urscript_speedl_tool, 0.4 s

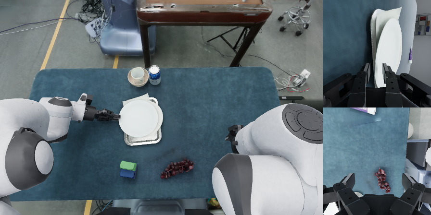R 224 576 78, 2 100 -1, -1 -1 -100, 85. L -239 844 298, 86 50 1, 50 -86 1, 24. Camera 884, 0 92 39, 100 0 0

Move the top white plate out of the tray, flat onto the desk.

speedl(in_tool([0.000, 0.000, 0.000, 0.00, 0.00, 0.00]), a=5) # right
rq_move(0) # right
speedl(in_tool([0.003, -0.001, 0.022, 0.00, 0.00, 0.00]), a=5) # left
rq_move(184) # left
